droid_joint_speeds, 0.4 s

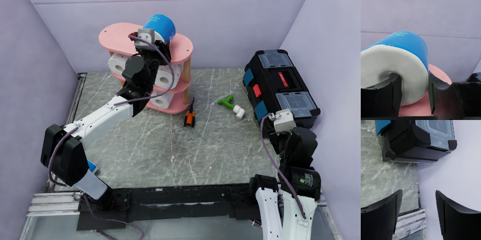R joints -13 19 42 -51 14 -36, 153 -401 229, 80 -42 -43, -9 -79 61, 55. L joints -36 92 75 33 -20 -3, 453 52 420, 92 -24 31, -30 -94 17, 36. Camera -155 12 860, 53 -3 -85, -4 -100 1

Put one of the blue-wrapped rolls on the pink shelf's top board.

[0.00, 0.00, 0.00, 0.00, 0.00, 0.00, 0.37, -0.01, 0.00, -0.03, 0.05, -0.01, 0.00, 0.20]
